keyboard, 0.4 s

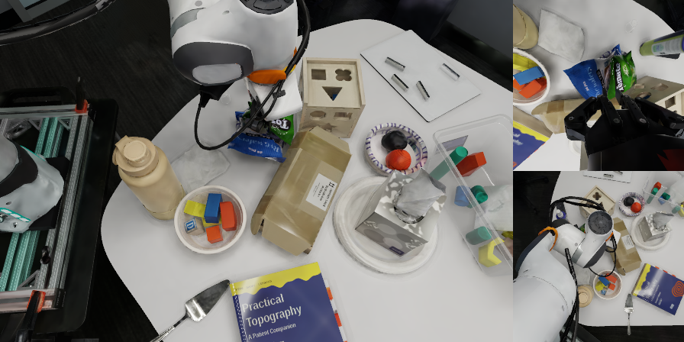R 30 598 421, 5 99 14, 46 -14 87, 26. Camera 739, 0 89 45, 100 0 0

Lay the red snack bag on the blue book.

> d1 f24 w6 i3 l2
